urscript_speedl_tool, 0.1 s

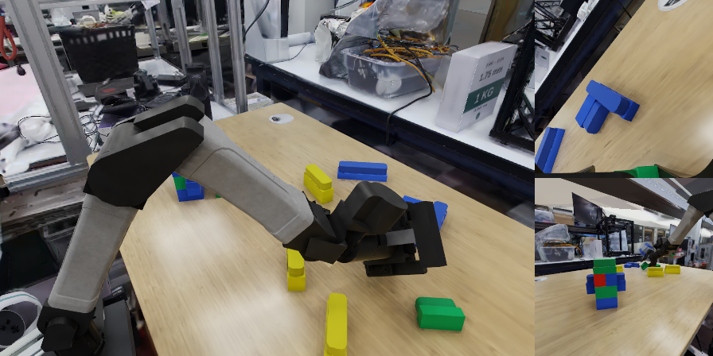R 205 466 465, 74 46 48, 7 67 -74, 63. Camera 514, -3 55 83, 100 5 0

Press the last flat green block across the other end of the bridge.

speedl(in_tool([0.015, 0.000, -0.002, -0.23, 0.03, -0.32]), a=5)
rq_move(1)
